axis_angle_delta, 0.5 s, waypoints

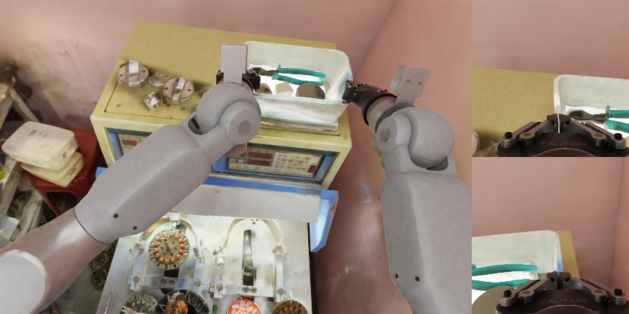R 871 -207 522, 88 16 -44, 14 -99 -9, 3. L 836 52 523, 89 8 -44, 14 -99 9, 3. Camera 298 -23 979, 54 6 -84, 22 -97 7

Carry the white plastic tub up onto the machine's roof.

right position: 0.4 -0.1 -0.9; rotation: 0.00 0.17 -0.99 0.3; gripper: 0.0
left position: 0.3 -0.1 -0.7; rotation: 0.54 -0.78 0.30 0.5; gripper: 0.0
